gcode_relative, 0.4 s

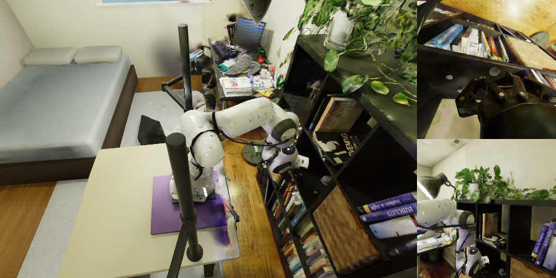R 635 167 33, 46 12 -88, -25 97 0, 54. Camera -35 -528 1156, 8 69 -72, 99 -12 0

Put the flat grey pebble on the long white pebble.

G91 G1 X7.8 Y2.1 Z-6.6 A0.0 B0.0 C0.0 S53.9
